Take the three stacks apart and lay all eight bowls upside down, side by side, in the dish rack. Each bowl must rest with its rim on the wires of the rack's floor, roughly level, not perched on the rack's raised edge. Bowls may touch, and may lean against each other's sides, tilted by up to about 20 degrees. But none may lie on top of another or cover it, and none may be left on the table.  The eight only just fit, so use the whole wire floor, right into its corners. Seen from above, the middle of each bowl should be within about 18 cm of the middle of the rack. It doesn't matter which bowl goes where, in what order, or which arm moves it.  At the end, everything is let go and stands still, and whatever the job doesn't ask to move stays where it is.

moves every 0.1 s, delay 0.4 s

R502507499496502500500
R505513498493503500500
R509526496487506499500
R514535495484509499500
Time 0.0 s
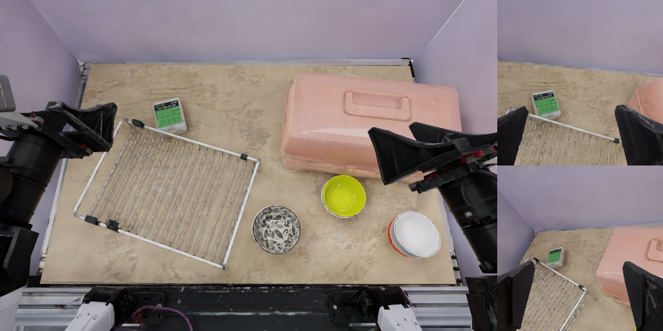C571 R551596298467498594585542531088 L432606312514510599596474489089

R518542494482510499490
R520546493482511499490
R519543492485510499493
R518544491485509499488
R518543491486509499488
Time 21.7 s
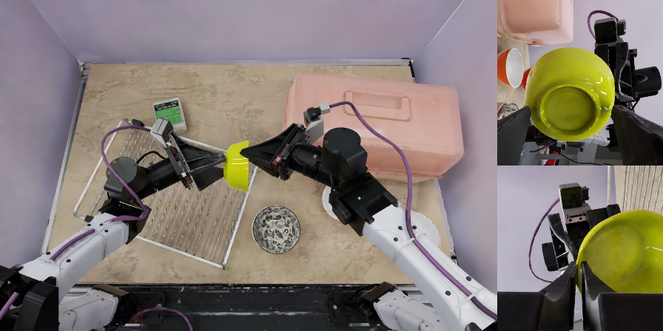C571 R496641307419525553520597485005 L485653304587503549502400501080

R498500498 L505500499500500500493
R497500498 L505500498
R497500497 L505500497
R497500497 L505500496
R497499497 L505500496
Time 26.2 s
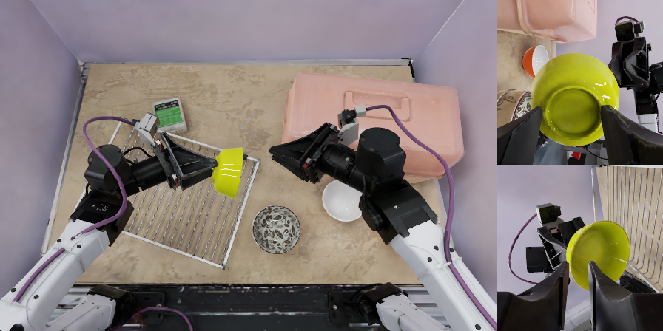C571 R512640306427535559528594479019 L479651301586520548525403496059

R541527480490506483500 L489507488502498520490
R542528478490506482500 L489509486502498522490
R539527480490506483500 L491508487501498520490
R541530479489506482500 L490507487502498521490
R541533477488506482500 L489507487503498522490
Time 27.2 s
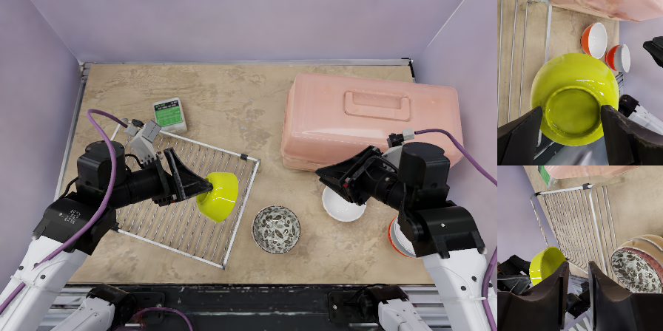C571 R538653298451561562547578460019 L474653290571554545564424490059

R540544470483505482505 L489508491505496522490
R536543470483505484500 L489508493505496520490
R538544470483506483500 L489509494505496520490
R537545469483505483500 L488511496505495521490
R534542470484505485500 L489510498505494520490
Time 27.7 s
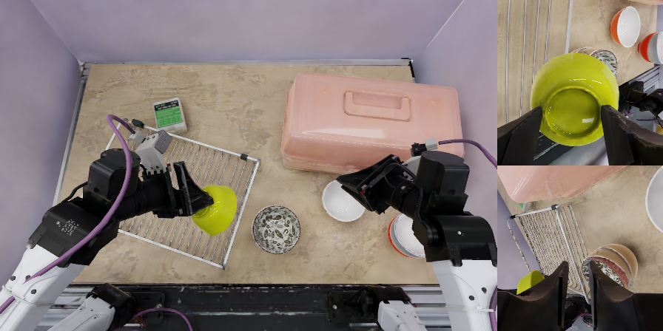C571 R551659296466570563554569452022 L473656284559568544579440486059

R535544470484506484500 L491513499505495521490
R533544470484505484500 L491515500505495521490
R530542472485505485500 L491514502505494520490
R526540476486505485500 L492513503506494519490
R520536481487505486500 L492511506506493518490
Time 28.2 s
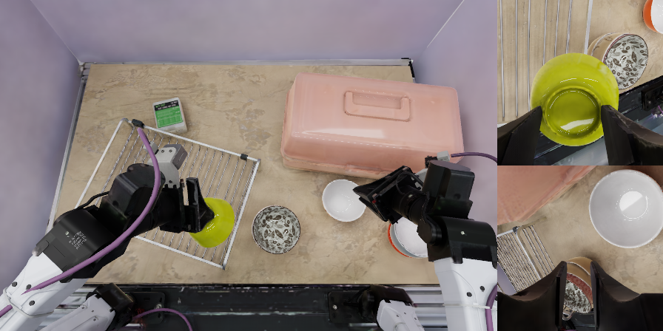C571 R563670292482579558559556442024 L472659278545578545589460481059

R517533483488505487500 L492510507506493516490
R514530485489504488500 L493509508506493514490
R512526485489504490500 L493506508506492511490
R509524485489504492500 L493505508506493509490
R507522486489505492500 L494504508506493508490
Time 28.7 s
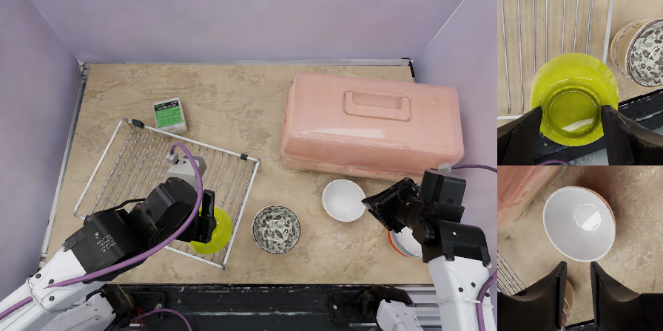C571 R571681288497586551561542433024 L472664275528584545595481477059

R506523485489505493500 L495505508505493508490
R505524485489505493500 L496507508505493508490
R506524484489505493500 L496508508505493508490
R506520484490505493500 L495505508505493507490
R507517484490504494500 L494502507505493505490
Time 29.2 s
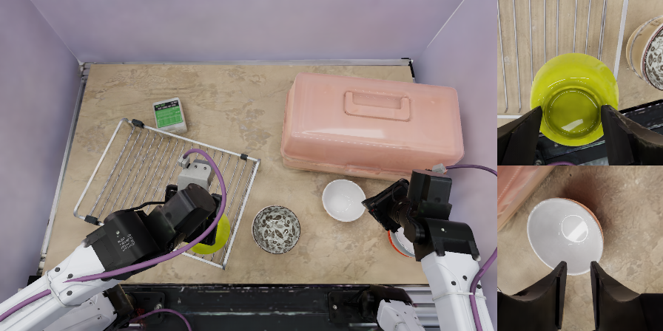C571 R573685288505587549563535431024 L472667275519586547597492476059

R508514483491504495500 L494500507505493504490
R508514483491503495500 L494498507505493503490
R507513482491502496500 L494499507505493502490
R507514482491502496500 L494499507504493502490
R505513482491501497500 L495499506504494502490
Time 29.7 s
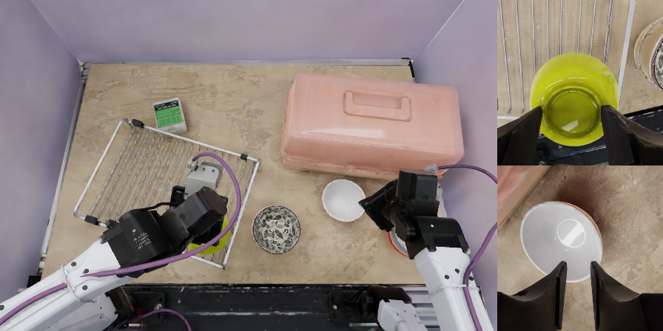C571 R572688289509588547562532429024 L473670276514587548597498475059

R504510485492501498500 L496499505503496502490
R502506488494500499500 L497500503502497502490
R501503493496500499500 L498500502
R500501496
hold
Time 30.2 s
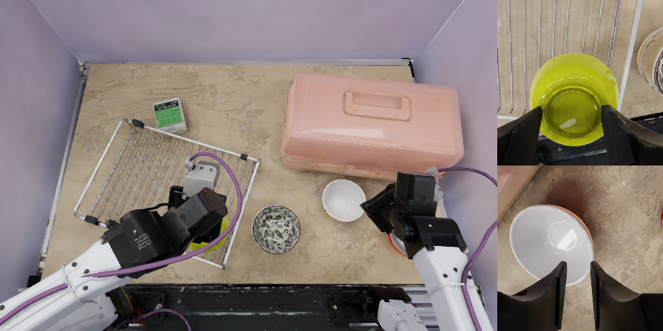C571 R574690287513589544562527426024 L472670277511586551598500480059

hold
R499499502
R499499502
R499499502
R499499502
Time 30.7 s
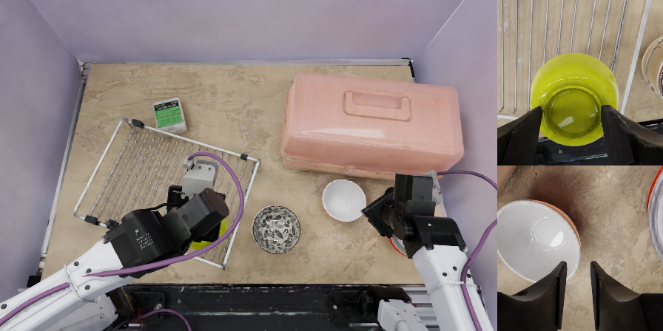C571 R574692284514591539561523424024 L471670277508585552598502482059

R499499502
R500499502
R500499502
R500499502
R500501501 L501507499500501499490
R499503501 L502515498501502499490
R499506501 L502522497502502498490
R498508501502500501500 L502528496502502498490
R498509501 L504529496502501498490
R498509502 L508527498503501497490
R498507504503500501500 L511526495503500497490
R498507505503500501500 L512526493503499497490
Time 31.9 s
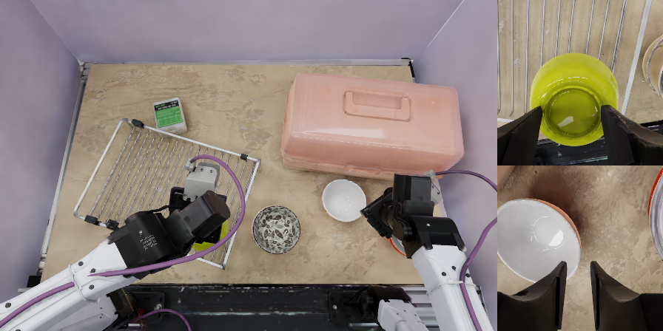C571 R574693284514591539562522425024 L471674277508585552598502481059

R497511506503500501500 L508523494503498498490
R496515507 L503521496502497498490
R496516506 L498517500502496499490
R497513507 L497514501502497499490
R498507507503501501500 L497511502502497499490
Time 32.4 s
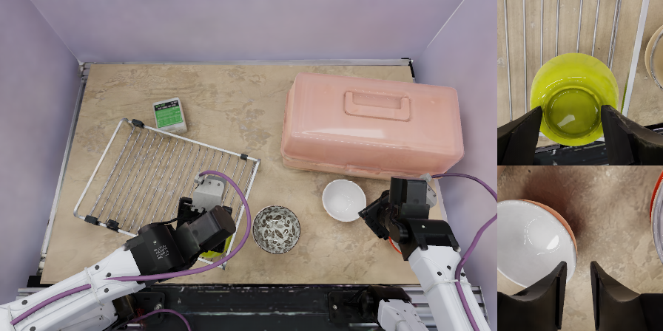C571 R574696284514591539562523425024 L474682273511585552597501477059

R498503507503501501500 L497510501
R499501505 L497509501
R499501503 L496508501
R499501502501501501494 L496509501
R499501501501501501494 L495509500
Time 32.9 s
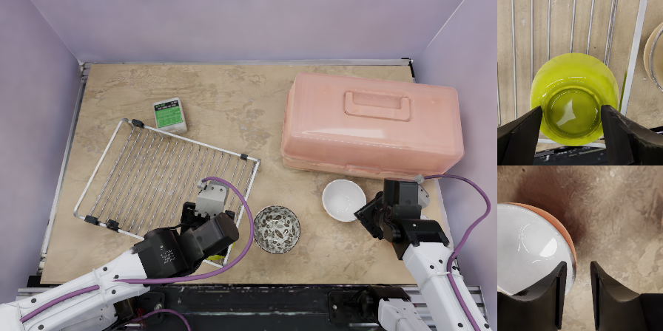C571 R573701284513591539563523426024 L475686272512584553598500478059

L496507500
L498503501
L498502500
L498502499
R500499500500500500481 L498500499499500501514
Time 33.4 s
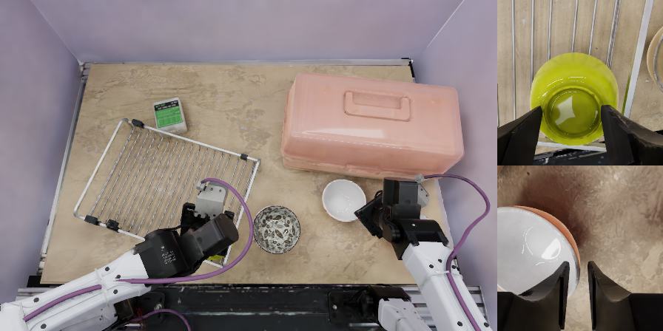C571 R573701285513591540562524425019 L475687273511584554598500479059

R500500500500500500481 L499499499499500501510
R500498500500500500490 L499494499499500501509
R500497500500500500495 L499489499
R500491499500500500495 L498480499
R500486499500500500495 L499472499
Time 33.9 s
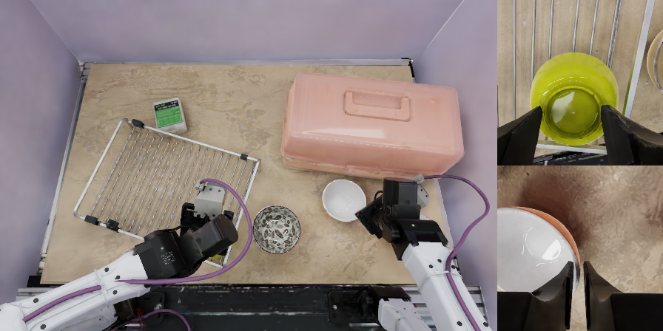C571 R573701285513590541562525425008 L475687273512583555598499480065

R499475500503497502495 L502466500499500495500
R498464502506494505495 L501466500499500490500
R493455506512490509495 L499468500497500483500
R487452509516486512495 L499469500495500478500
R477455507517483515495 L500472501494501474500
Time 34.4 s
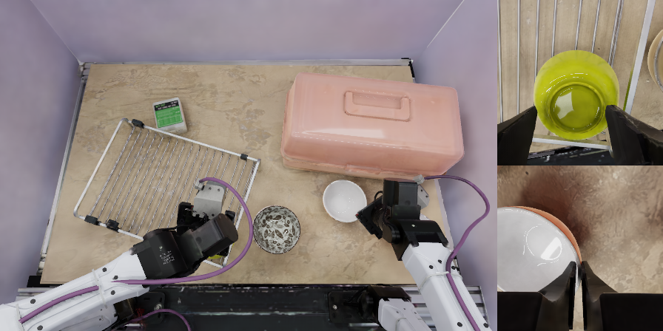C571 R573701285513591540562524425005 L474685273511583554598500480069

R469458506517480516495 L502477500493503473500
R463459507517479518495 L504481500493505473500
R460459508518479518495 L506480501494507472500
R458459509519480519495 L508479502495508471500
R457458510519480520495 L509477502496508470500
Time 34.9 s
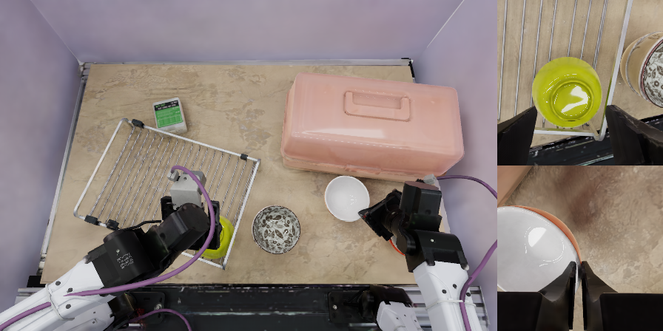C571 R570691285500586551564540434006 L472673275526579556597478486069

R455458511520480520495 L509474503497509469500
R452460510519480521495 L510473503498509468500
R449462509519480523495 L510471503499509467504
R449463508518481524495 L510470503499509467500
R448463508517482525495 L510467504500509466505
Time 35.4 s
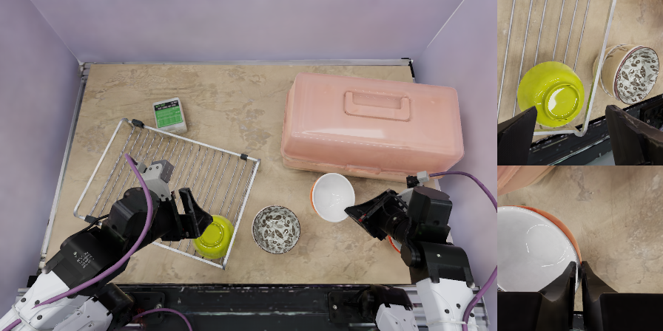C571 R558682286473574561564561453006 L469669278547571553585448494069

R448460508517482525495 L509465505500509466500
R447458508516482525495 L508465504501509466500
R448457507516482526495 L508463504502509466500
R461463507513487520495 L508468500503509474500
R462463505513487520495 L508467501503509475500
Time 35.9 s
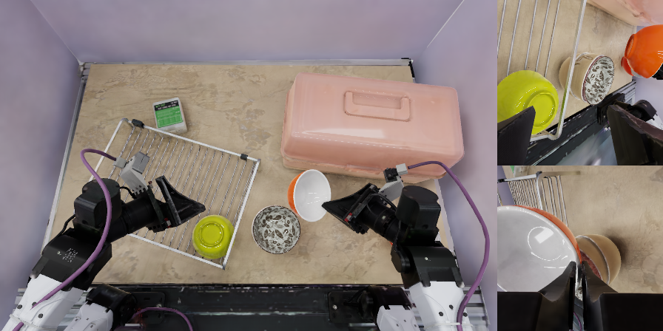C571 R541674287445556562554581476006 L467664282567553552563422499074

R461461505513488521495 L506467502503508475500
R466463503513489518495 L504473502503507479500
R463463502512488520495 L504473503502506478500
R462461503512488521495 L505470504503506477500
R466462502513489519495 L505471503504506480500
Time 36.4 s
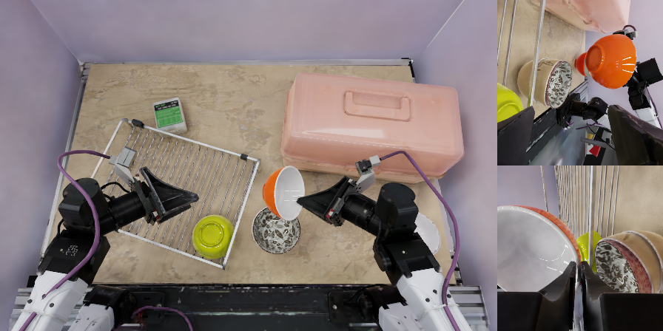C571 R526668289426536556537592489005 L468658286580530552535406500074

R467463500512489519495 L506473501504505481500
R473462499513491518495 L507472499505505483500
R473463499512491517495 L508476498506505484500
R477468498511492515495 L509479497505504486500
R484469499511494513495 L507482496505504489500
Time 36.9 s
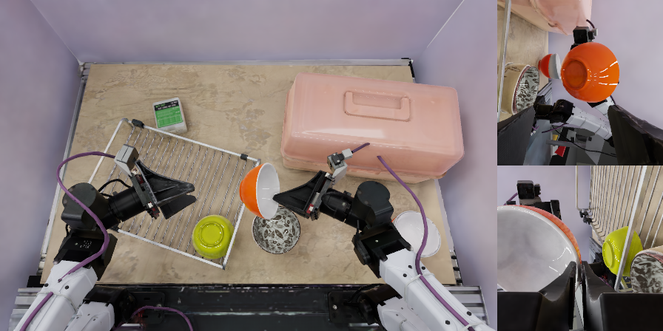C571 R512665289414520548520598495005 L469654289585512552511401505074

R487471500511495512495 L507482496506503491500
R489473500510496511495 L506484498506502493500
R488475499510496510495 L508489499504502494500
R488476499509496509495 L508491498503502495500
R489476500509496509495 L507492499503501495500
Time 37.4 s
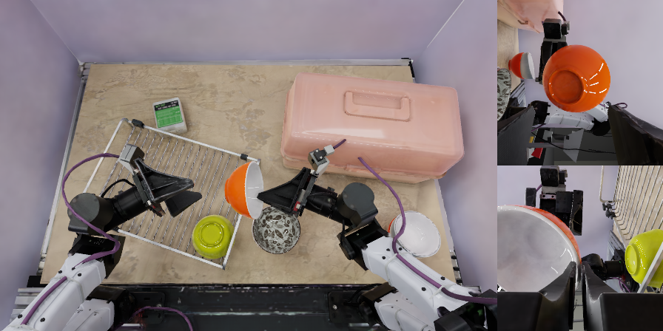C571 R503661289409507541507600499005 L471650290586497551494400505074

R489477501509496509495 L506493499503501495500
R492476502509497508495 L505494499503501496500
R494475502510498507495 L503494499503501497500
R497472502510499507495 L502494499504501499500
R497473502510499506495 L501495499504501500500
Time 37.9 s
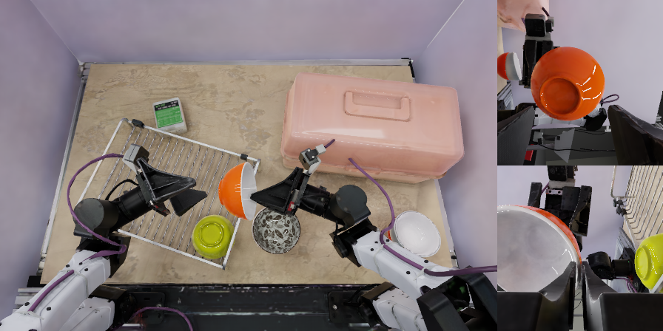C571 R499660289407501538501600500005 L473647290586490550486401504074

R497476502509499505495 L502497499503502500500
R497477502509499505495 L502497498503502500500
R497479502508499504495 L502497498503502501500
R498484501506499503495 L502497498502502501500
R499492500503499502495 L501497498
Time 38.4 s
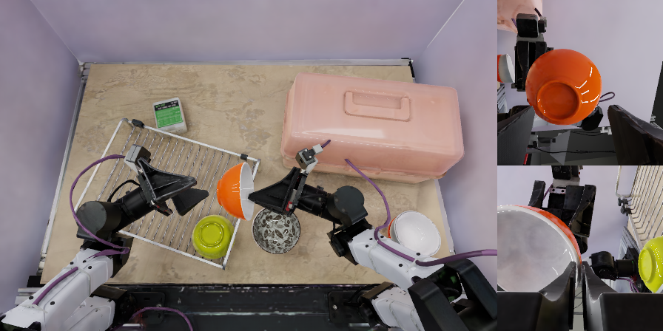C571 R498660289407498537498600501005 L474647290585487551483402504074

L501498498
L501497499
R500502500 L501497499
R500503501 L501497500
R500503501 L500497501
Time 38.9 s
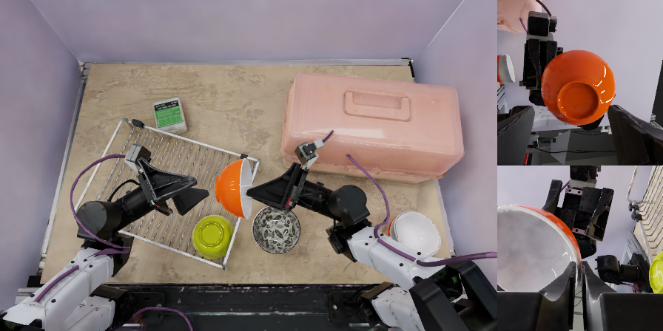C571 R498654289407491536493599508005 L474647290585487551483402503074

R500503501 L500497501
R500502501 L500498501
hold
hold
hold
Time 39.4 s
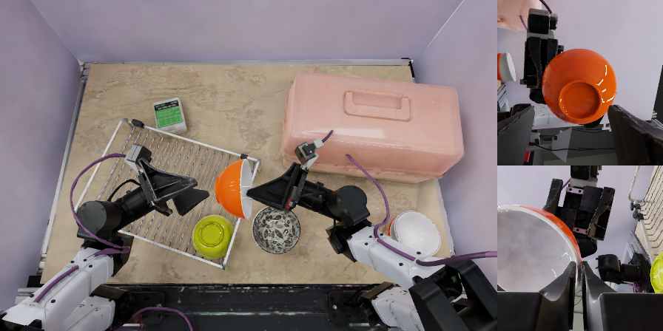C571 R497654289407490535493599509005 L474646290586487550484401502074

hold
hold
L505498499
L510495497
L514493497501500500500
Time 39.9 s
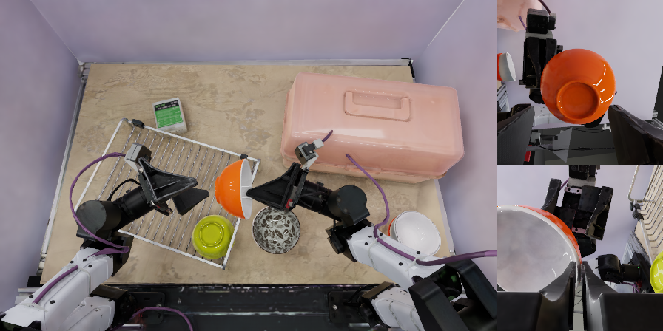C571 R497654289407491535493599508005 L474646290586487550484401502074

L514493500
L514496504
L514499506499496500500
L511500507499496500500
L508500508499496500500
L507501509499496500500
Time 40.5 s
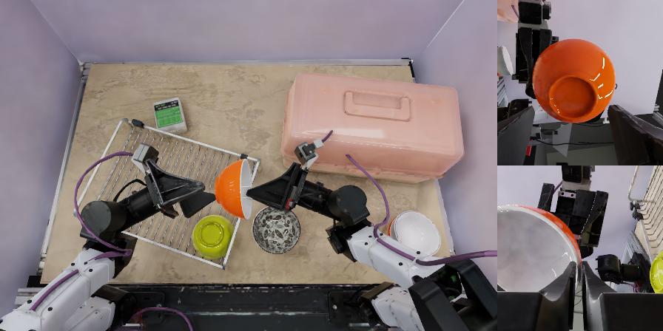C571 R497654289407491535493599508005 L479644287588486546484401501074

L505503509498496500500
L505503507498497500500
L505503507498496500500
L506502507499497500495
L507501506499497500495
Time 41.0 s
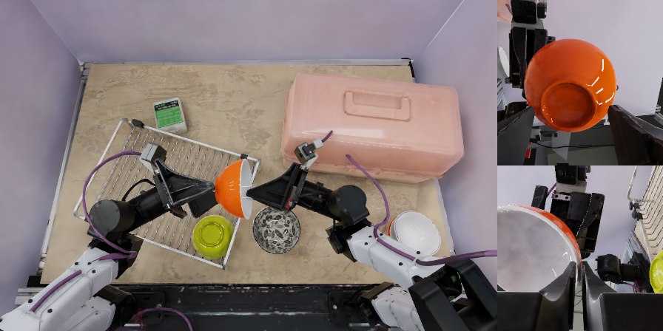C571 R497654289407491535493599508005 L484642287588486546484401500074

L506500506499498500490
L506499504500498499493
R498500498 L505499503500499499491
R498501497 L505499502500499499493
R498501496 L505499501500500499494
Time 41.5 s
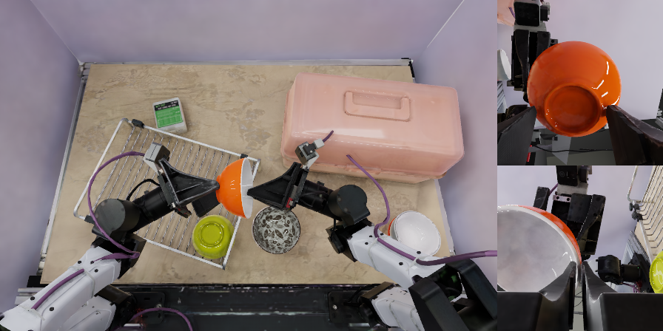C571 R498654290407491536493600507005 L485643288587487548485401501070

R498501496 L505499500500501500495
R498501495 L504499500500501500495
R497501495 L504499499500501500495
R497501495 L504499499500501500473
R497501495 L504500499
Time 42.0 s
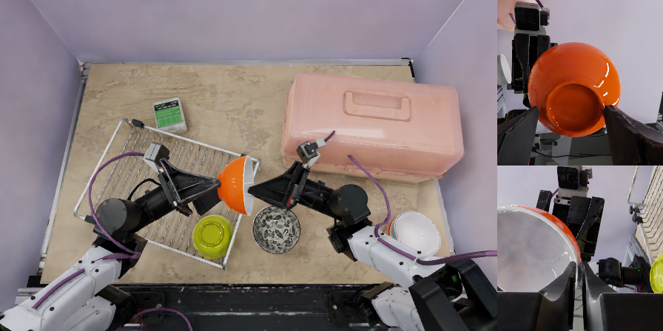C571 R498654291408491538493600507006 L485643289586487550484401501066

R497502494 L504500499500502500477
R497502493501497499495 L504500498500502500480
R496502493501497499495 L504500498500502500480
R496502493501497499495 L504500498500502500480
R496502493501497499495 L504500498
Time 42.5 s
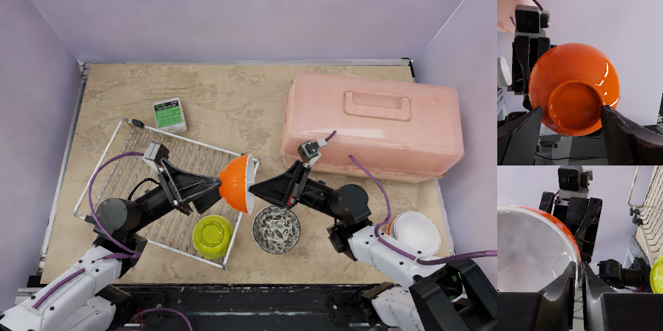C571 R499654291408491538493599507006 L485643289585487551484401500059

R496502493501497499495 L504500497
R496502493501497499495 L504500497
R496502493501497499495 L504500497
R496502493501497499495 L504500498
R496502493501497499495 L504500497
R496502493501497499495 L504500498
R496502493501497499495 L504500497
R496502493501497499495 L504500497
R496502493501497499495 L504500497
R496502493501497499495 L504500497
R496502493501497499495 L504500497
R496502493501497499495 L504500497
R496502493501497499514 L504500497
R496502493501497499514 L504500497
R496502493501497499513 L504500497
R500502498 L500498500501500499483
R503502503 L497496502501499499483
R504502504 L497496502501499499483
R503501504 L497496502
R508502503 L492497502
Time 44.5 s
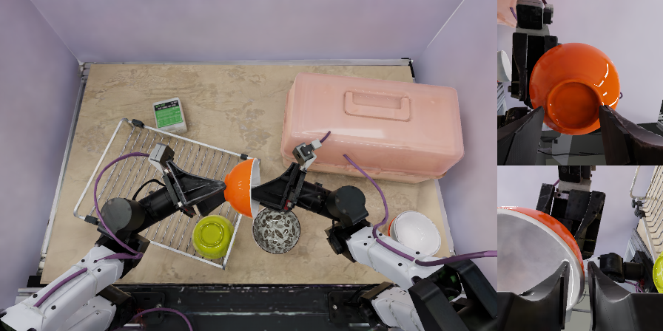C571 R497654288406491534493599507019 L488644288587488548485401502055

R512502502 L488499502
R519501501498502495500 L482499502502500503490
R522501497496503491500 L480500500502501508490
R524501490493505485500 L480502500503502516490
R523506487489506480500 L484505500503503522490
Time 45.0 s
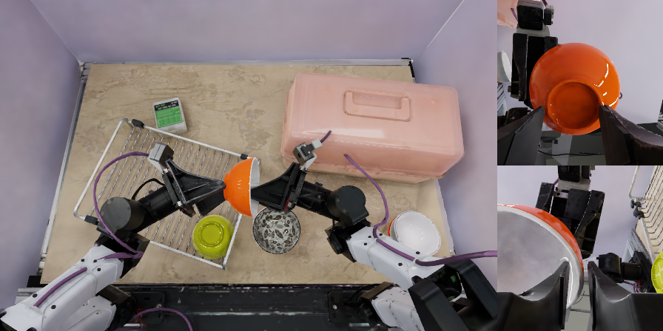C571 R497654289407491535493599508019 L487644289586488549485401502055

R521516486484507476500 L489512502501504527490
R520522488481508474500 L491524503498504530490
R521530488479510472500 L493534504495503532490
R522535487478512471500 L493538503495503533490
R522535484479513470500 L494539502495503533490
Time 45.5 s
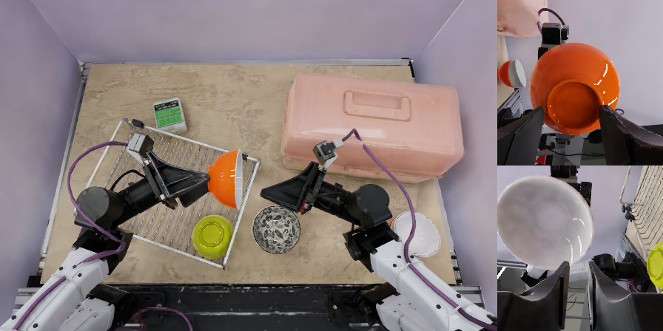C571 R506648287409499540503599510019 L479639292586494550497400494055

R523533482480513470500 L494540503496502533490
R522532479481512470500 L495540502496501533490
R523531479482512471500 L496539501497501533490
R524530479483513471500 L497537500498501533490
R525529478484513471500 L495535500498501533490
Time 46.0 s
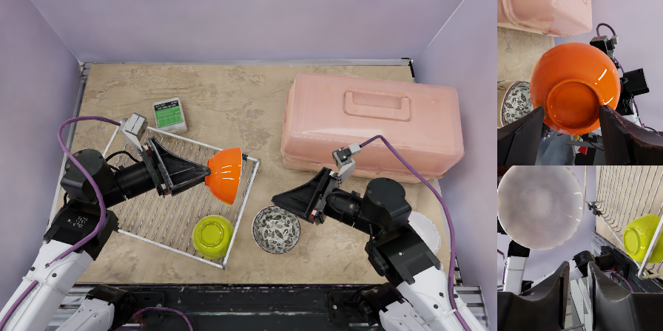C571 R512649283417529548530595494019 L477641296585521549530405489055

R525526479485513471505 L495535501499500534490
R526526481485514471505 L495534500499500534490
R526527483485516471500 L495534500500500534490
R527530484485517470500 L494533500500500533490
R527531485485517470500 L493533500500500533490
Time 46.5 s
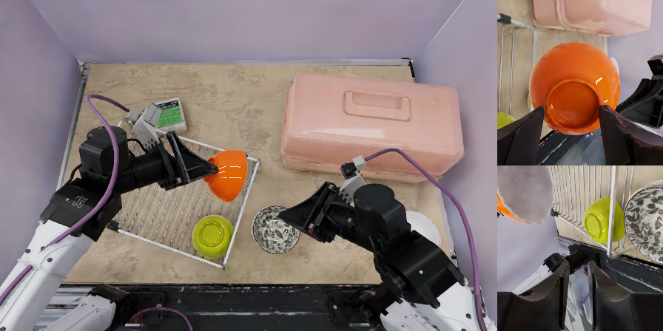C571 R516654276435559548556580477019 L477649299572549549561422488055

R527529487487518470500 L493531500501499533490
R526529490488518471500 L493531499501499533490
R525529492489517471500 L493530498502499534490
R524528495490517472500 L492529498502499532490
R522523497492515475500 L491526498502498530490
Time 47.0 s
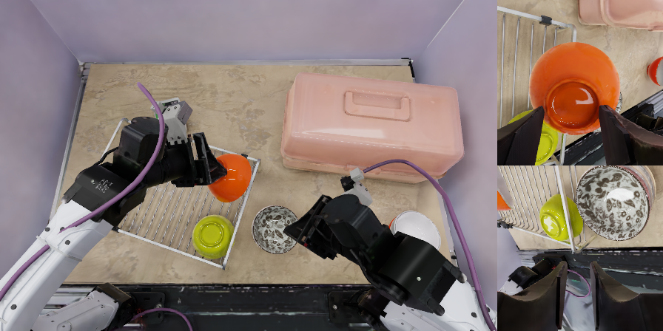C571 R521660269461581543574555462023 L479657301552570549584448484055

R520518498494513478500 L489523497501498526490
R518512498497510484500 L487515497501498520490
R517510499498509487500 L487513496500498516490
R516509499499507489500 L487512496500498513490
R514510500498507488500 L490513495500499513490
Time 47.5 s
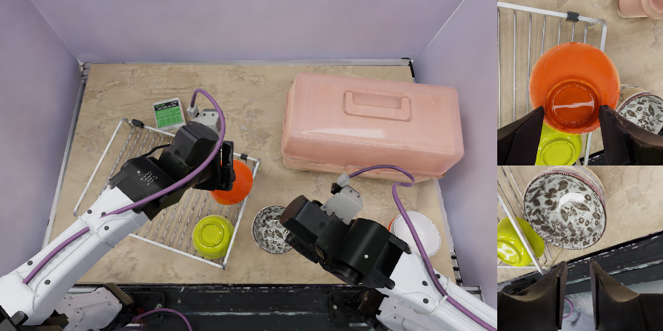C571 R523670266493594534581525447023 L482665302529581551596478481055

R513512500498506488500 L492515494500500513490
R513511500498506488500 L493515494499500513490
R513508499499505490500 L492512494499499511490
R513504498500504491500 L490508495499499509490
R513502498501504492500 L489505495499499508490
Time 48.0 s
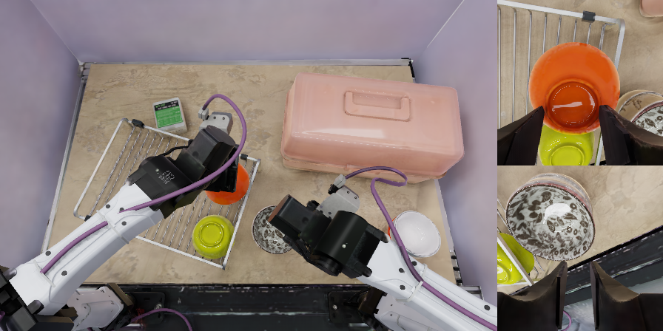C571 R525673267504595530579516441023 L482669302518583553598491482055

R513501497501503493500 L490504495499499507490
R513501498500503493500 L490504494499499506490
R513502498500503493500 L490505494499499506490
R511501498500503494500 L491505494499500506490
R508501499500502495500 L493505495499500504490
